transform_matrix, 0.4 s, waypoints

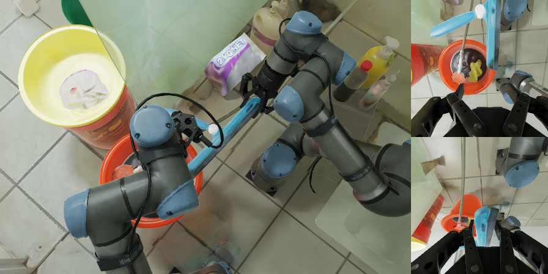R 162 -292 439, 4 52 -85, -100 7 -1, 45. L 211 7 543, -1 0 -100, -100 7 1, 87. Camera 9 110 1427, 19 -24 -95, -78 -63 0
right matrix: -0.058 -0.997 0.042 0.162 -0.850 0.071 0.522 -0.292 -0.524 -0.005 -0.852 0.439; gripper: 0.045
left matrix: -0.071 -0.997 -0.006 0.211 -0.997 0.071 0.003 0.007 -0.002 0.006 -1.000 0.543; gripper: 0.087

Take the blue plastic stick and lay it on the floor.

right matrix: -0.060 -0.998 0.037 0.162 -0.848 0.070 0.526 -0.292 -0.527 0.000 -0.850 0.439; gripper: 0.004
left matrix: -0.071 -0.997 -0.005 0.235 -0.997 0.071 0.002 0.072 -0.001 0.006 -1.000 0.587
